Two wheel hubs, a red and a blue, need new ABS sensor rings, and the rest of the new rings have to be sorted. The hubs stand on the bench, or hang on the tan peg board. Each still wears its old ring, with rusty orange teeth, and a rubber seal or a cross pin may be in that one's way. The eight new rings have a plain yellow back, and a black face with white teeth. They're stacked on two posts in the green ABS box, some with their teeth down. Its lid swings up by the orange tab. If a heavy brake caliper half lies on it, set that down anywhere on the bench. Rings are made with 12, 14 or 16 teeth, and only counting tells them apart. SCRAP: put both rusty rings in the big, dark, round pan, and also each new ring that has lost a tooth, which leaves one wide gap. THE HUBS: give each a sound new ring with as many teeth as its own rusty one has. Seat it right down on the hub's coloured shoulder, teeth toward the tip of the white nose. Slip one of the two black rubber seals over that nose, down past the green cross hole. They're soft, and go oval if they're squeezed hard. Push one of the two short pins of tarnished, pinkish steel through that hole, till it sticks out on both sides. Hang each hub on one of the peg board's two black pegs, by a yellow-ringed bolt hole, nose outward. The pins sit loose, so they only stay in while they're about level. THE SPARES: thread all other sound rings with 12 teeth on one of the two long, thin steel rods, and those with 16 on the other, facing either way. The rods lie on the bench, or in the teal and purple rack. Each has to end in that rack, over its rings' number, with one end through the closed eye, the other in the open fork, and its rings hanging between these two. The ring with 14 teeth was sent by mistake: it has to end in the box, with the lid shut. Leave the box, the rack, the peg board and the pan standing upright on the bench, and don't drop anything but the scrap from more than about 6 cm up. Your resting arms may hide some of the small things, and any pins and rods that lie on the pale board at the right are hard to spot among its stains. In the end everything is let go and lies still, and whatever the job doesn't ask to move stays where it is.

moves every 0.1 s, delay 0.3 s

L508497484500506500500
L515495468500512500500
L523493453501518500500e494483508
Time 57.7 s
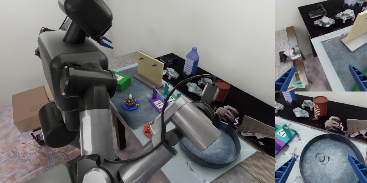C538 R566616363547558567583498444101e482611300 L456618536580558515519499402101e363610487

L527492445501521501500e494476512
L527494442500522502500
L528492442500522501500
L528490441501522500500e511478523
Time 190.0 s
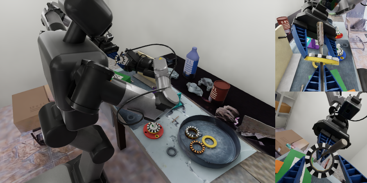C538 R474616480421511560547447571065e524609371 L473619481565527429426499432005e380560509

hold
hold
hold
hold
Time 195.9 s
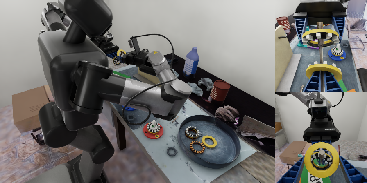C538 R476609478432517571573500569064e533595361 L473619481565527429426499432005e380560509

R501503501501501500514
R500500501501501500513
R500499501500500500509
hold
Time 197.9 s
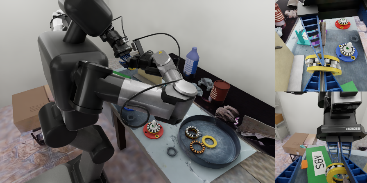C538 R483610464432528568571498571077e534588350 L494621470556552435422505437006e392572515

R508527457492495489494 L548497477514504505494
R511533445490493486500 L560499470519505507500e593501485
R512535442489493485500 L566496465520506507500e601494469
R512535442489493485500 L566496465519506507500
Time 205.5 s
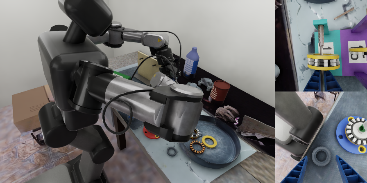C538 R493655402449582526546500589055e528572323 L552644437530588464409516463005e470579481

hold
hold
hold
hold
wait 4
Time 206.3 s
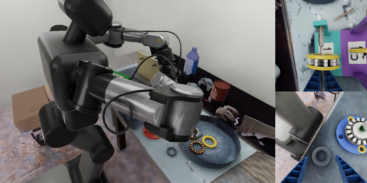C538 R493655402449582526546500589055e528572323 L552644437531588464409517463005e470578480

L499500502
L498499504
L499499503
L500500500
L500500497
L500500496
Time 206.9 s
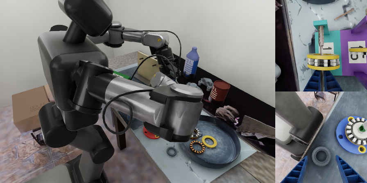C538 R493655402449582526546500589055e528572323 L552643437531588464409517463005e470578481

L501500497
L501500498
hold
hold
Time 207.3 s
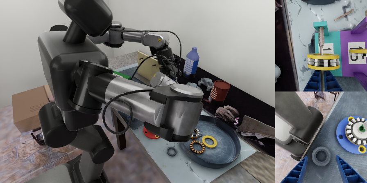C538 R493655402449582526546500589055e528572323 L552643436531588464409517463005e470578480

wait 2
L501501497
L502501493
L503501490
L504501489
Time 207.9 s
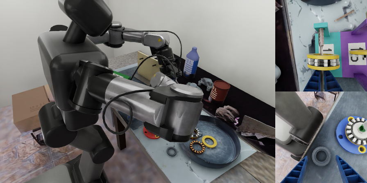C538 R493655402449582526546500589055e528572323 L553643436531588464409517462005e470578479

L504501491
L503501494
L501500497
hold
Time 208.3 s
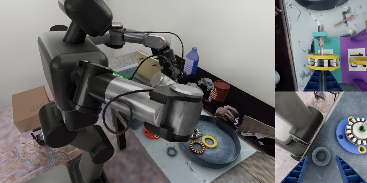C538 R493655402449582526546500589055e528572323 L554644432531588464409516463005e472578477

hold
hold
L500501500500500500518
L500501501500500500518
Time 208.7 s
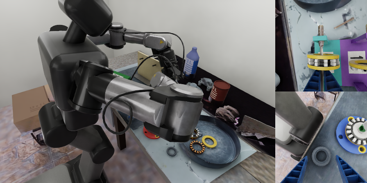C538 R493655402449582526546500589055e528572323 L554644431531588464409517463005e472578475

L500501501500500500513
hold
hold
hold
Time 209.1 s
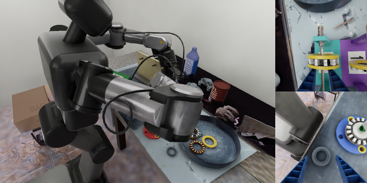C538 R493655402449582526546500589055e528572323 L554644431531588464409517463021e472578475

hold
L499501504500499501506
L497501507500497502506
L495502512501496503512
L494503514501496504509
L494504515502496505508
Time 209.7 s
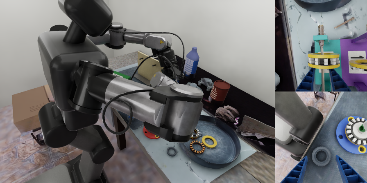C538 R493655402449582526546500589055e528572323 L554644432531588464409516462026e472578475

L494505515502496506500
L493505515502496507500
L493506514503497507500
L495504511502498506500
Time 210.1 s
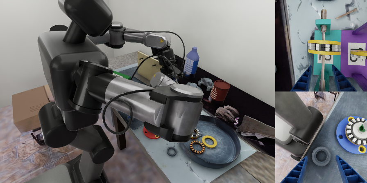C538 R493655402449582526546500589055e528572323 L552645438527591468411511456038e472578476

L496502507501499504500
L498501503501499502480
L499500500501500501480
L500500499500500500489
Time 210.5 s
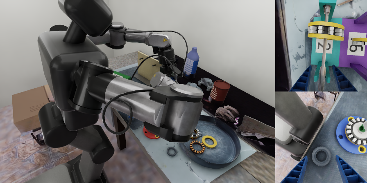C538 R493655402449582526546500589055e528572323 L550647443520594471412505453039e473577473

L500500499500500500494
L500500499500500500494
L500500499500500500494
L500500499500500500504
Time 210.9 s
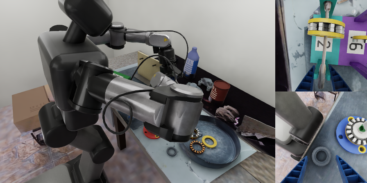C538 R493655402449582526546500589055e528572323 L549648444519594472412504453026e473577473

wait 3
L499500502
L497500504500499500500
L495499507500498501500
L495499509500497501500
L495499511500496500500
L495499512500497500500
L496499511
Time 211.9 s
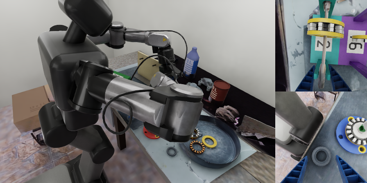C538 R493655402449582526546500589055e528572323 L548647444519594472413503451025e472577475

L497499509501498500500e497492507
L499500506501498500514e498492504
L500500505501499500514
L500499503500500500509
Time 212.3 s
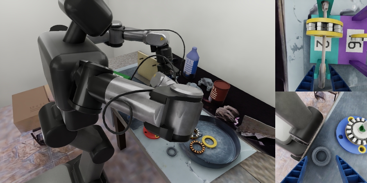C538 R493655402449582526546500589055e528572323 L546647447519594472415502448025e471577479

L500499502
L500499502
hold
hold
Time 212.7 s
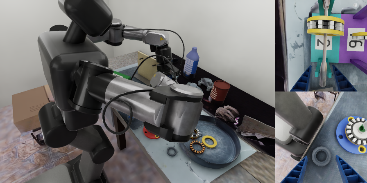C538 R493655402449582526546500589055e528572323 L546647448520594473415503447038e470575480

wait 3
R497513501
R494525502
R493520501
R496509501
R499503501500501500484
R500501501500501500484
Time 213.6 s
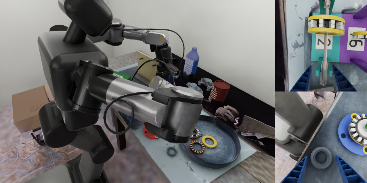C538 R492661402449582526546500589054e528575324 L546647449520594473415503447038e470575480

R499500500500500501491
hold
hold
hold
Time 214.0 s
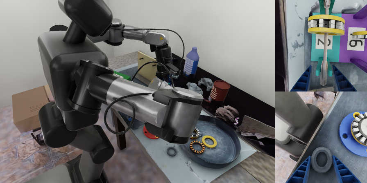C538 R492662403449582527546500589041e529576325 L546647449520594473415503447038e470575480

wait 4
R500485501 L500488497501499498500
R501470502 L499476494503499495500
R506459516 L500470493504500493500
R508455528 L499471494503500494500
R511462543 L499483497502500496500
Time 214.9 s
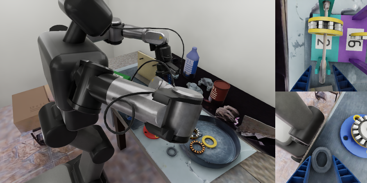C538 R491659402448581526546501589040e529575325 L545644448522594474416505446038e469573481

R513472551 L500495499
R510482542
R507488531
R504494516
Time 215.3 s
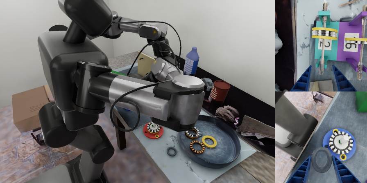C538 R494644415448582526546502589040e532571332 L545635446528593478417512446038e467567485

R501497506
hold
hold
R489504507
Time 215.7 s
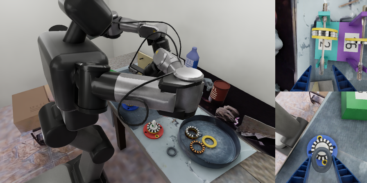C538 R496640425449582526546500589040e535572342 L545635446528593478417513446038e467567485

R477509514500500499500
R481511509
R493510502
R500516500
R500522500
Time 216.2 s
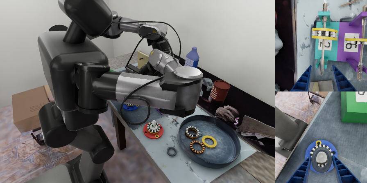C538 R491642428449582526546500589040e535573345 L545635446528593478417513446038e467567485

R500524500
R500524500
R500516499
R499508499
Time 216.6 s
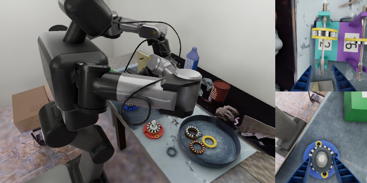C538 R491649428450582526546500589040e535576347 L545635446528593478417513446038e467567485

R500503501500500500512
R500501501500500500512
R500500500500500500507
hold
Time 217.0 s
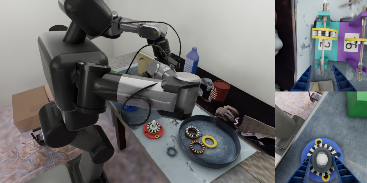C538 R491654428449582526546500589042e535579347 L545635446528593478417513446038e467567485

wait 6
R505489497
R509478495
R521483478499512498500
R530494460498522498500
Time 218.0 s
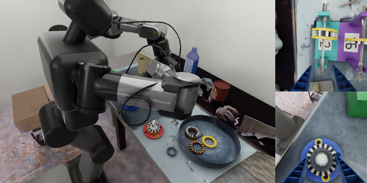C538 R491654428449582526546501589051e535578346 L545635446528593478417513446038e467567485

R534503445496527498500
R534506442496530499500
R533508440496530499500
R533508439495531499500
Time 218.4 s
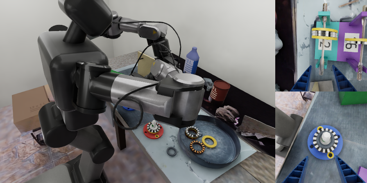C538 R500649417457583534563501578051e530570331 L545635446528593478417513446038e467567485

R534508439495531499500
R534507440496531499500
R534508440496531499500
R533508439495531499500
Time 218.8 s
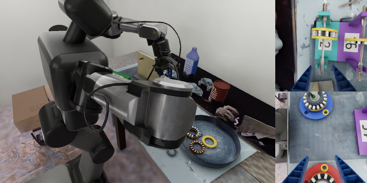C538 R514651393476586545590502544051e514557309 L545635446528593478417513446038e467567485

R534508439495531498500
R534507439495530498500
R526506452497523499500
R518504466498517499500
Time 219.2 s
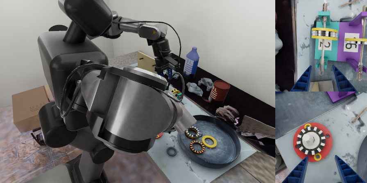C538 R528654370498589546600502501051e499547301 L545635446528593478417513446038e467567485

R509502483499508500500e499494503
R503500494e502496503
hold
hold
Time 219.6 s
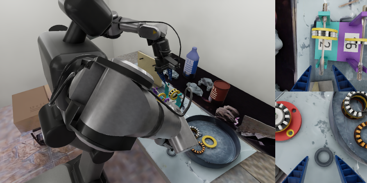C538 R538656353513590541596500471051e492543299 L545635446528593478417513446038e467567485

hold
R502513502
R502525504
R499521503
R498510500
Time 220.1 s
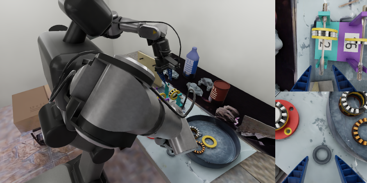C538 R539657352513590541595500470051e493543300 L545635446528593478417513446038e467567485

R500503499499501500487
R500502500499501500487
R500501501500500500493
R499500501
